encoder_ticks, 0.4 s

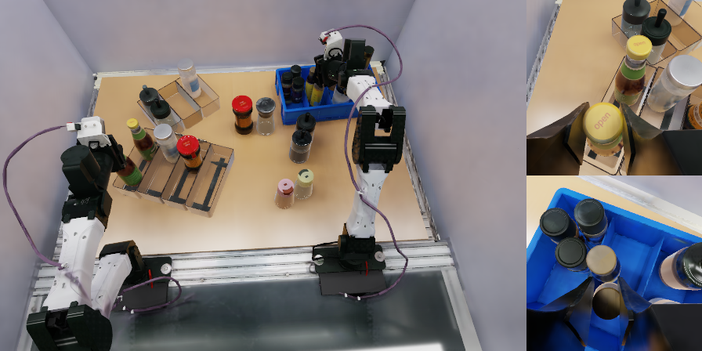R joints -4 122 98 -10 -27 -17, 581 -277 142, 76 40 -51, 46 -89 -1, 26. L joints 6 40 29 -5 0 0, 294 336 206, 96 9 -28, 10 -100 0, 32. Camera -200 -49 955, 46 -2 -89, -6 -100 0
2001,3434,3160,1929,1745,1852,26,2119,2501,2377,1995,2052,2048,32

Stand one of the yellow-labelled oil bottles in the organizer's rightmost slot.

2001,3428,3175,1912,1748,1855,10,2122,2503,2308,2068,2059,2051,15
